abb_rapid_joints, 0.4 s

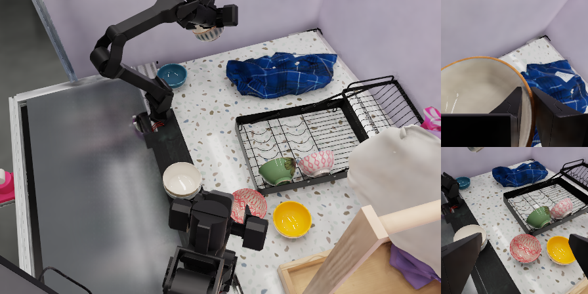R joints -8 25 84 -89 0 0, 35 -253 357, 50 70 -51, 82 -57 1, 83. L joints 64 55 61 -45 -12 -37, 271 412 273, 68 38 -63, 69 -62 37, 6. Camera -89 -564 1065, 19 53 -83, 94 -34 0
T_ROB_R: MoveAbsJ [-7.9,24.9,83.6,-89.2,-0.1,-0.3], vmax, fine, tool0;
T_ROB_R: g_MoveTo 83.1;
T_ROB_L: MoveAbsJ [64.5,54.9,60.5,-45.3,-11.7,-37.5], vmax, fine, tool0;
T_ROB_L: g_MoveTo 6.5;

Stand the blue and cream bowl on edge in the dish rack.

T_ROB_R: g_MoveTo 83.2;
T_ROB_L: MoveAbsJ [54.0,69.1,59.3,-21.9,-2.8,-60.5], vmax, fine, tool0;
T_ROB_L: g_MoveTo 0.0;
